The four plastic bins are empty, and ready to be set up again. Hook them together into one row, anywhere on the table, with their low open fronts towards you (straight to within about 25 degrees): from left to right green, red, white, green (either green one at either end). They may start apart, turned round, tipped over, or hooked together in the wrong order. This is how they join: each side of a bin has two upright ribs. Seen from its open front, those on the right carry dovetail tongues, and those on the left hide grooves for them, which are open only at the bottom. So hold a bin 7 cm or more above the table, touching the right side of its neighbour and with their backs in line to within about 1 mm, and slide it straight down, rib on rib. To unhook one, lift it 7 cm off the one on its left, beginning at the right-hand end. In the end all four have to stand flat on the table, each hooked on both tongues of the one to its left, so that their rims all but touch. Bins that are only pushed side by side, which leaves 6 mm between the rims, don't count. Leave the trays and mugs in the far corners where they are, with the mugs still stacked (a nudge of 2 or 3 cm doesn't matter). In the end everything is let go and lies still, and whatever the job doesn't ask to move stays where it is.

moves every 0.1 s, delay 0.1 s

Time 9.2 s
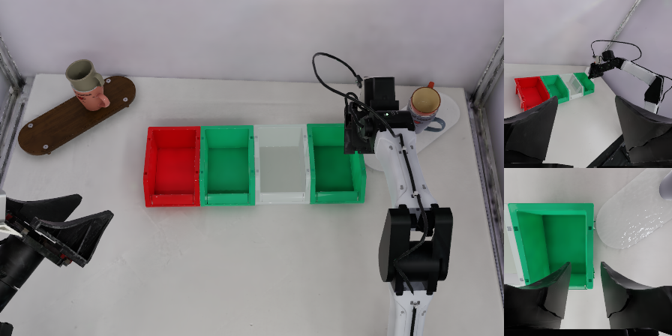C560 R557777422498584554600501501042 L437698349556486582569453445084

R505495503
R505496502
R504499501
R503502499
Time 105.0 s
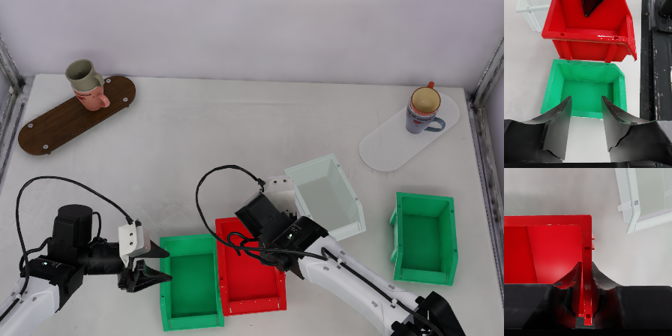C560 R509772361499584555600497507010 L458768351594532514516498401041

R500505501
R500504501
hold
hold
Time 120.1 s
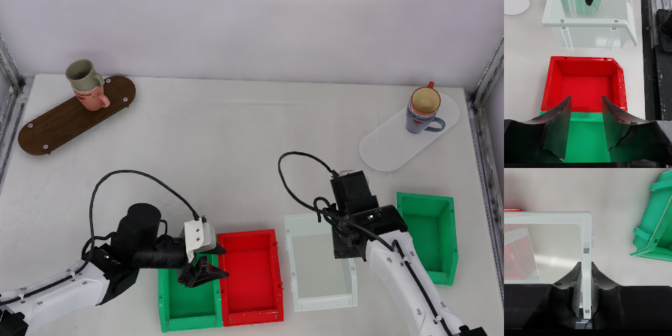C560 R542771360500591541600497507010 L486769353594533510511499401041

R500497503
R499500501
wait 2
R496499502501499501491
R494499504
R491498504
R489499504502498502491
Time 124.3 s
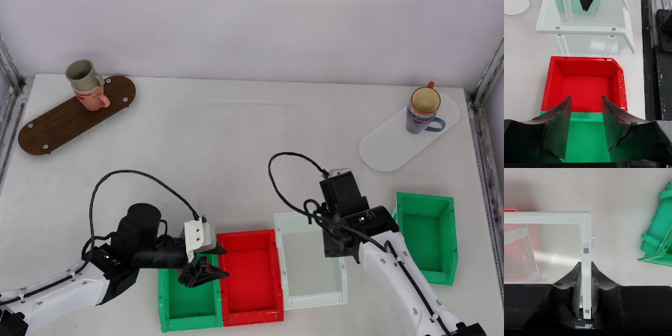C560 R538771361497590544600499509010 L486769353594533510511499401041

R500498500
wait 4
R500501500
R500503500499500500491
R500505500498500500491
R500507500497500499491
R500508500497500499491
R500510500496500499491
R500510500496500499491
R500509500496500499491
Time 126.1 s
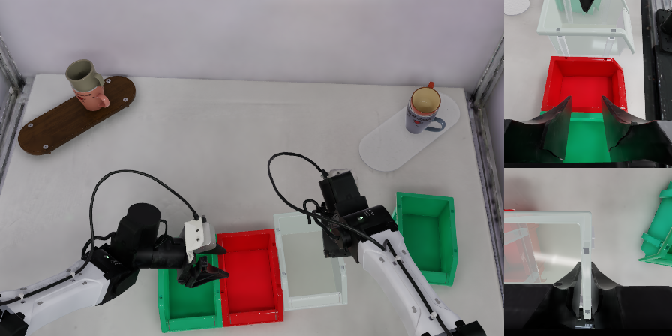C560 R538773361498590543600499509010 L486769353594533510511499401041

R500504500
hold
hold
hold
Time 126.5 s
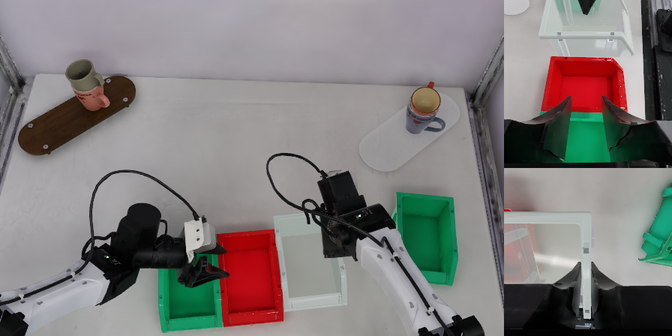C560 R538774361498591541600498509010 L486769353594533510511499401041

R501504501501500501491
R502509502501500502491
R502518502502500503491
R501522502503499504491
R501524503504499504491
R500521505504499504491
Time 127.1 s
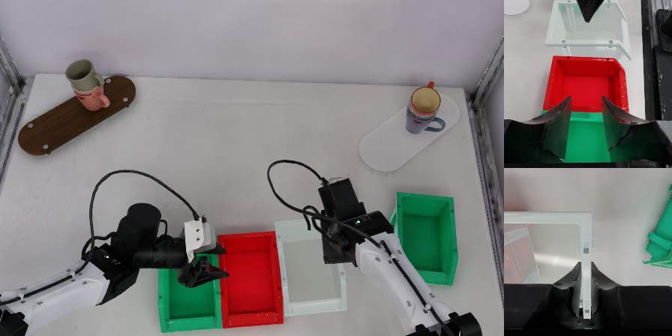C560 R538780360498592540600499507010 L486769353594533510511499401041

R499515508505498504491
R498511509505498504491
R498509509505498503491
R498508509505498502491
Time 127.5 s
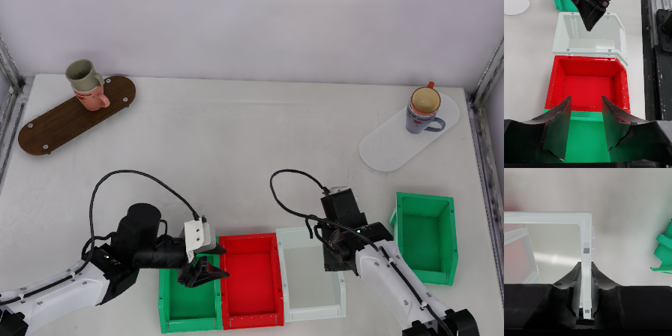C560 R539786359496591541600501507010 L486769353594533510511499401041

R498507509504498502491
R498507508503498502491
R498507508503499502491
R498506507503499502491
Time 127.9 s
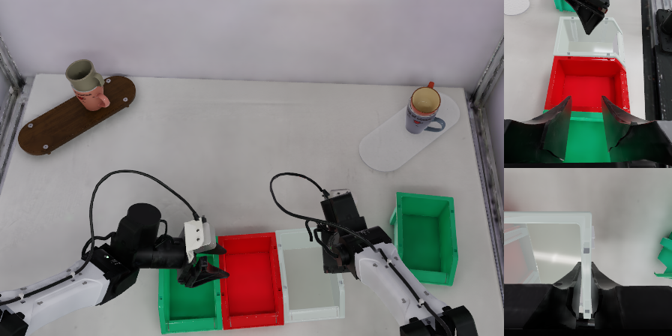C560 R539790360496591542600501507010 L486769353594533510511499401041

R498504507503499502491
R499504506
R500503505502499501533
R500503504501499501533
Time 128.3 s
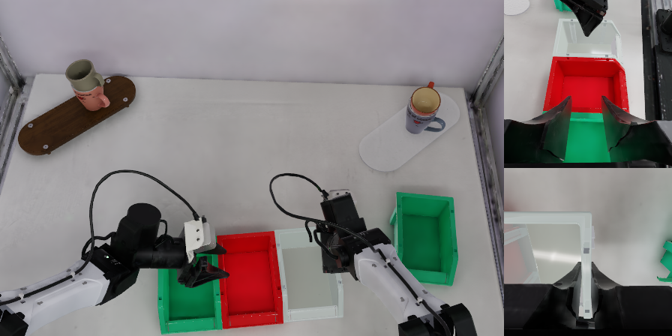C560 R538790361495590543600502508011 L486769353594533510511499401041

R500502503501499501529
R500502502
R500501502
R501501502
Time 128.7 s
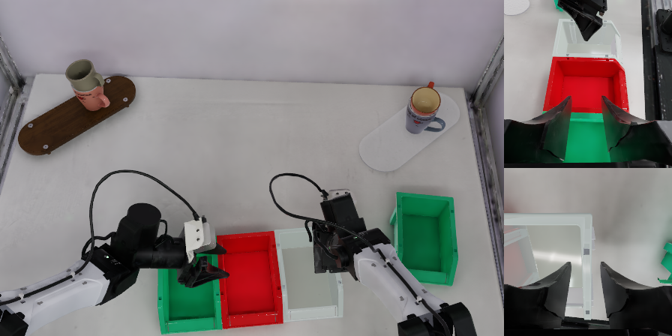C560 R538791361494590544600502508042 L486769353594533510511499401041

R501501502
R501501501
hold
hold
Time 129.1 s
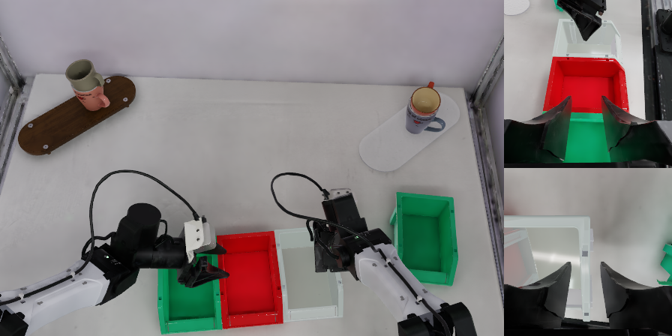C560 R538791362494590544600503508042 L486769353594533510511499401041

hold
hold
R500495499 L509500501
R501489498 L519500502
R501480496 L533499504
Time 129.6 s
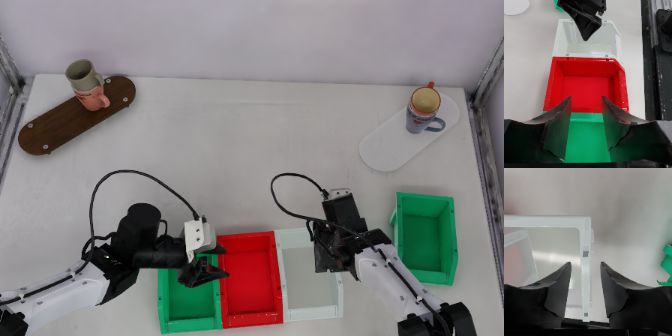C560 R538791361494590544600503509042 L486770353594533510511499401041

R501471495 L543498507
R500464496 L542496511501496499500
R502458498 L542495513501495499500
R505458497 L543495514501495498500
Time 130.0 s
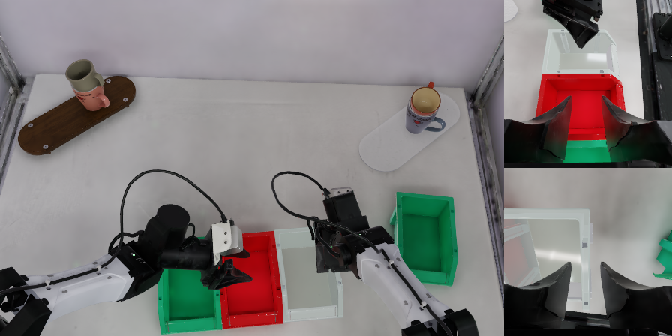C560 R539787360494590543600502509042 L498771351594534506507498400041

R507463494 L541494514501495498500
R520467497500502499500 L537495513501495499500
R530470500500503499500 L532496511500495499500
R541477504500504499500 L521495511501495499500
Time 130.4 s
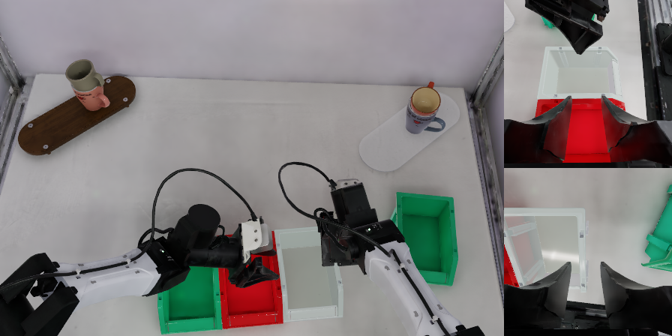C560 R543778360494590544600503507042 L512770352594533506507499400041

R544482507500503499500 L511498510500495499500
R540486508500501499500 L503499508500496500500
R538487510500500499500 L502498507500496499500
R538489512500500500500 L502498507501497499500
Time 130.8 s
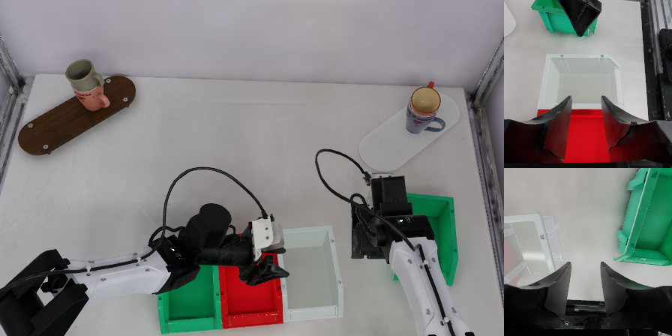C560 R556776362499590543600501499042 L514770353594534508509498400041

R538492512500500500500 L502498506501497499500
R539492512500500500500 L502498505
R539492513501500500500 L502498504
R538490514501500500500 L501498503
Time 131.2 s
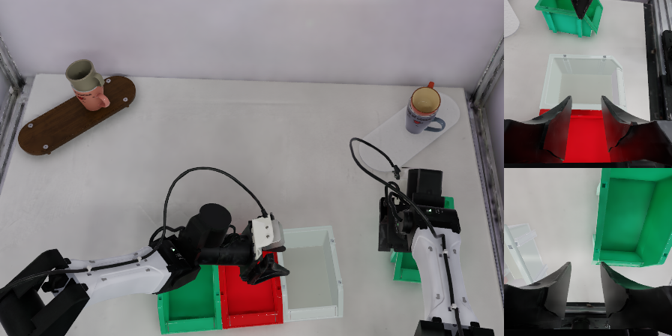C560 R570776365501591542600501495042 L514770354594533510511499401041

R539491515501501500500 L501498501
R539491515501500499500
R538491514501500499500
R535491513501500500500
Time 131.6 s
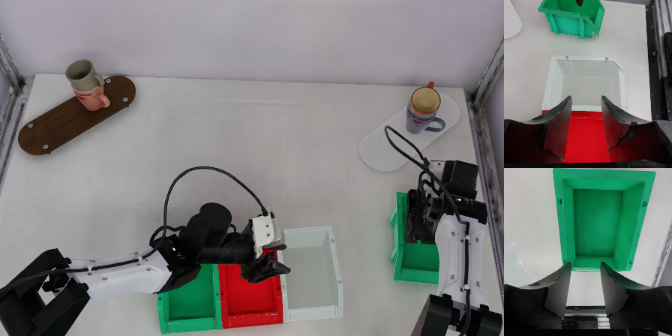C560 R584776368504591542600500491042 L515770355594533511512499401041

R530491511501500500500
R523491510
R517491508501500500500
R513491506
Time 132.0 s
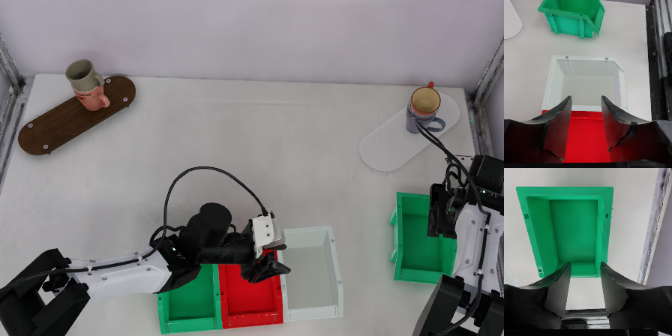C560 R594776371505591542599499489042 L515769355594533511512499401041

R508491505
R507491504
R506491504
R507491505500500501500
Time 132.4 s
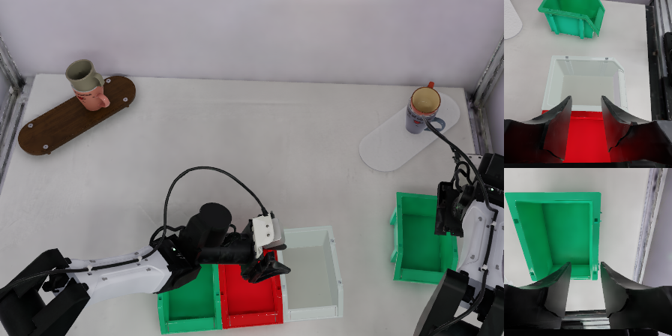C560 R598776372506591542599499488042 L515769355594533511512499401041

R508491505
R508491505
R506492503
R503491502
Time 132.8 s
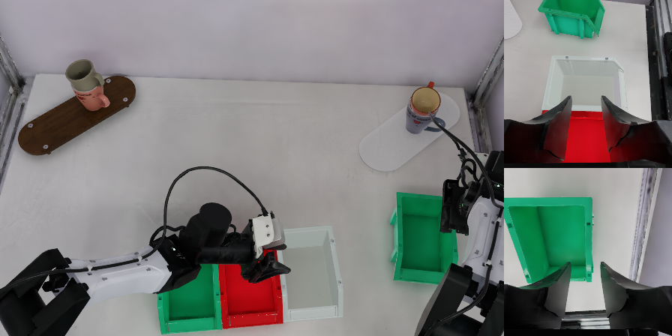C560 R601776373506591541599499488042 L515769355594533511512499401041

R500491502
R499491502
R499491503
R499491503
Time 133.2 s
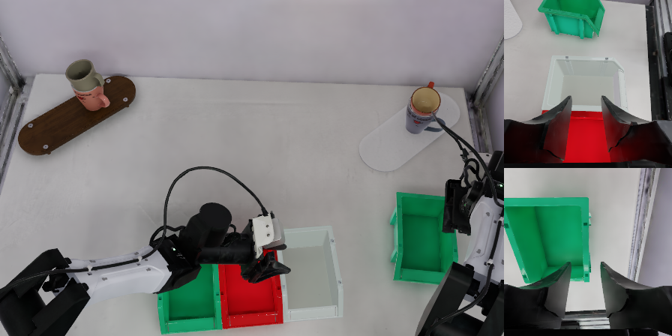C560 R601776373506591541599499488042 L515769355594533511512499401041

R499492502
R499496500
R498499499
hold
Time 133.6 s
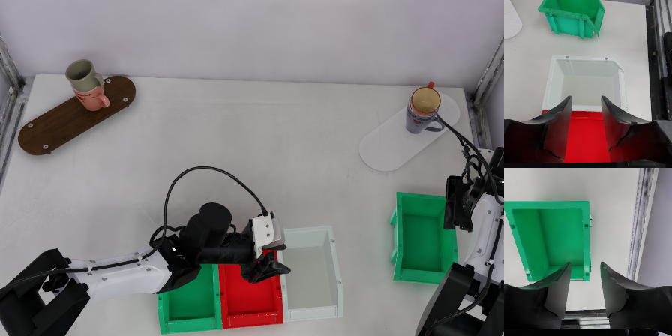C560 R601774373505591542599500488042 L515769355594533511512499401041

hold
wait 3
R501505503
R500512504502500500500
R500522507
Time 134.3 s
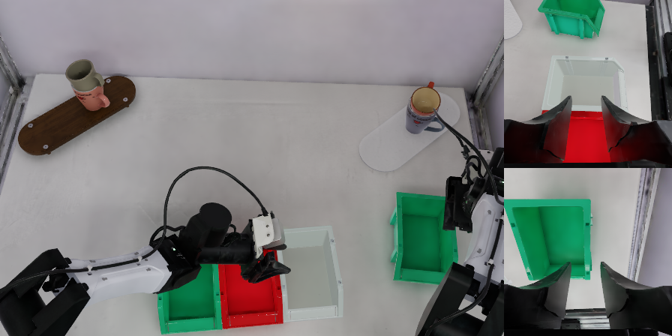C560 R601774373505591542599500488042 L515769355594533511512499401041

R500530508
R499534506
R499532505
R499526505
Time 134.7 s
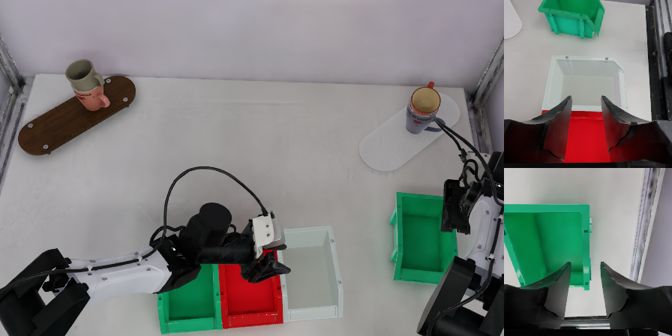C560 R602780375505591542599500489042 L515769355594533511512499401041

R499521505
R499519504
R498519503
R497516501
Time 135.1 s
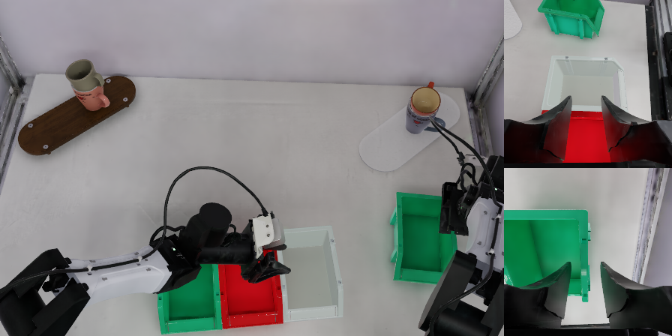C560 R602784376505590543599500489042 L515769355594533511512499401041

R497517501
R496517500
R496518500
R495517499499501502486
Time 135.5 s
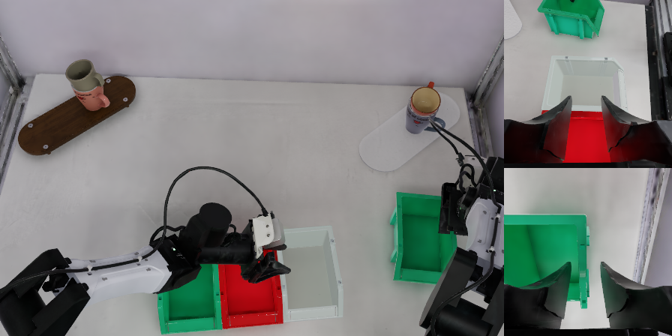C560 R603786377506590544599499489042 L515769355594533511512499401041

R495513499499501501486
R495511499500501501490
R495509498
R495510498
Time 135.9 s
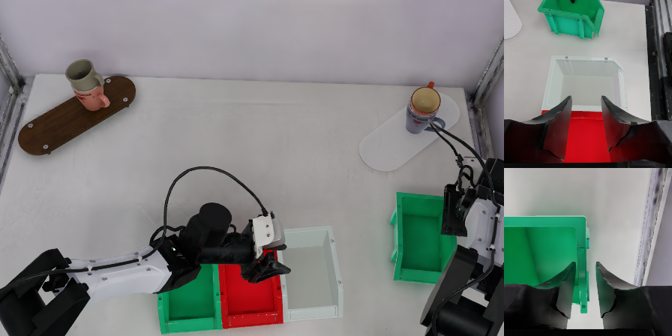C560 R603788377506590544599499488028 L515769355594533511512499401041

R495509498
R495507498499500501472
R497504500500500501472
R498501501500500500482
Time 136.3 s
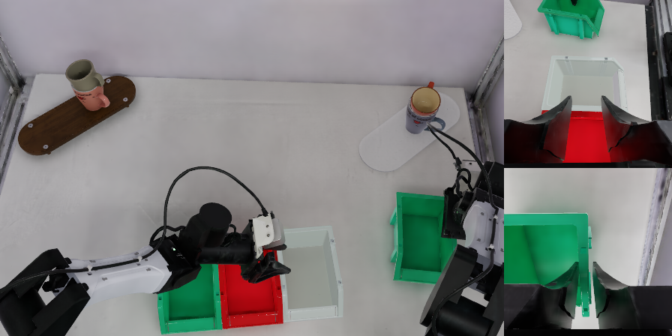C560 R602790377505590543599500488014 L515769355594533511512499401041

R500501500500500500491
R500501500500500500491
R500501500500500500491
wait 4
R500496500
R499490499
R494481497500498499491
R488471494
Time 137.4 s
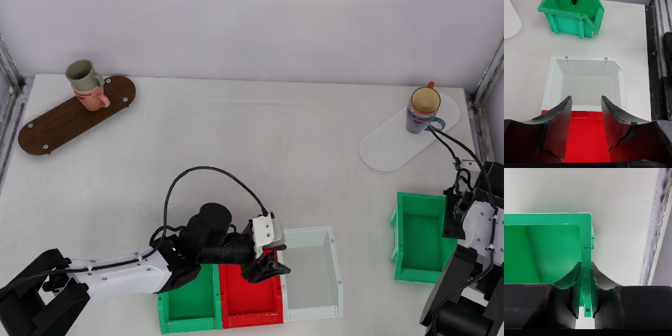C560 R602790377504590543599501488010 L515770355594533511512499401041

R477465488500495499491
R468459482500494499491
R472461481500495498491
R470466477500495499491
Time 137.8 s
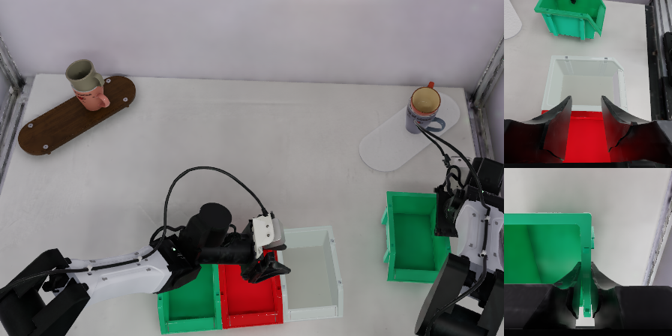C560 R595784376502590544600501494010 L515770355594533511512499401041

R468473474498496499491
R467478472497496500491
R469478473498496499491
R475478477
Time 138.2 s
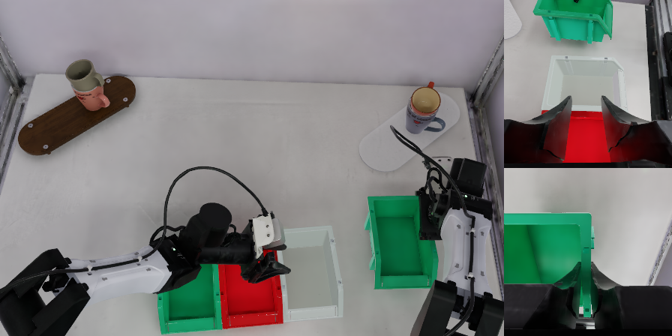C560 R584778371499590544600500501010 L515770355594533511512499401041

R481480479499499499491
R485483482
R488485484498500499491
R493488486
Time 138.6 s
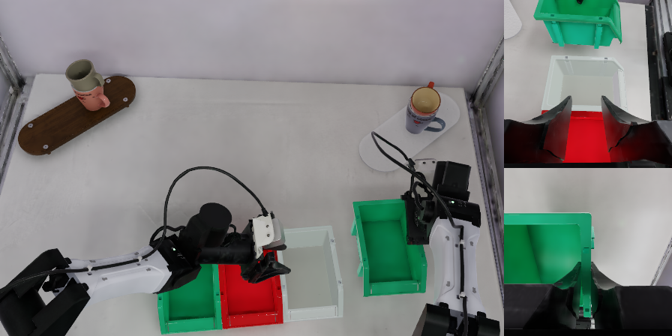C560 R576774368498590544600500505010 L515770355594533511512499401041

R495489487
R496488488499501499491
R495488488
R493487488500500499491
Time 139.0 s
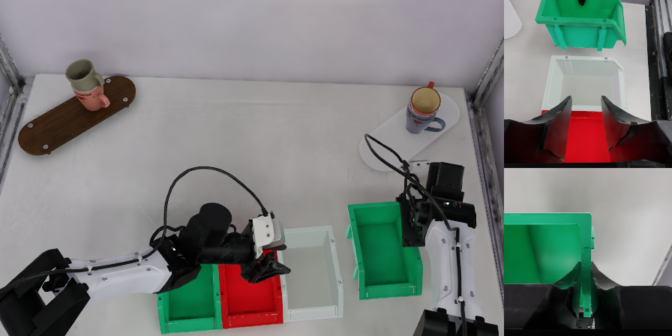C560 R574773366498590543600500506010 L515770355594533511512499401041

R493487488
R496488489
R499489490
R501490491
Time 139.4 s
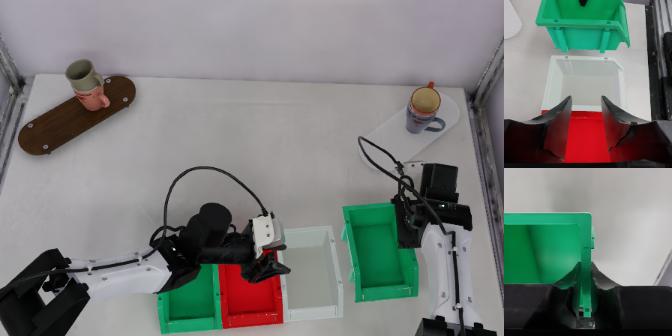C560 R572772365497590543600500508010 L515770355594533511512499401041

R502491492
R502490492
R502490493
R502491494
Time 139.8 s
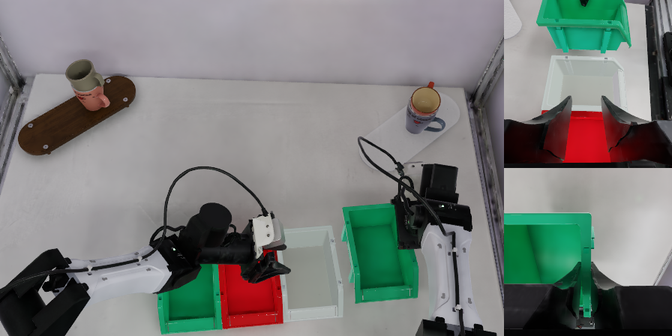C560 R572772364497590543600500507010 L515770355594533511512499401041

R502493497
R501496499
R501497502
R501497503
